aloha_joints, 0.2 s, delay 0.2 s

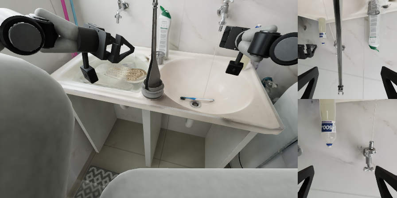R joints -59 75 -60 -128 -87 5 -66, 583 -268 226, 85 -41 -34, 43 90 0, 89. L joints -47 97 -39 -139 -96 -13 11, 480 148 259, 65 -63 -42, 69 72 -1, 89. Torso joints 617. Base. Camera 62 61 456, 70 1 -71, 0 -100 -1
[-0.821, 1.695, -0.682, -2.429, -1.680, -0.222, 0.199, 0.99, -1.025, 1.302, -1.048, -2.237, -1.518, 0.079, -1.157, 0.99, 0.617, 0.000, 0.000, 0.000]

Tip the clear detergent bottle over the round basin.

[-0.821, 1.695, -0.682, -2.429, -1.679, -0.222, 0.199, 0.99, -1.025, 1.302, -1.048, -2.236, -1.518, 0.079, -1.157, 0.99, 0.617, 0.020, -0.001, 0.016]
